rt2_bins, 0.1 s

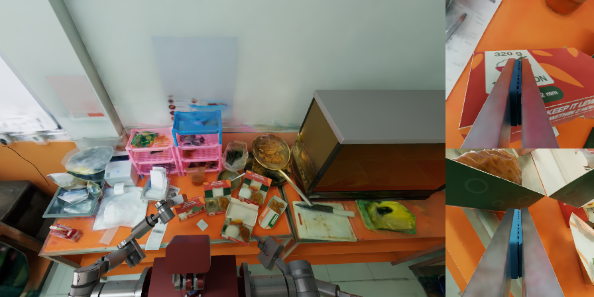R 299 -309 44, 79 39 -47, 61 -49 62, 0. L 500 150 127, 48 -15 -87, 23 -93 29, 0. Camera -88 -70 1282, 66 -4 -75, -4 -100 2

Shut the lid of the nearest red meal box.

0 130 132 128 128 128 128 254 124 127 117 128 128 129 255
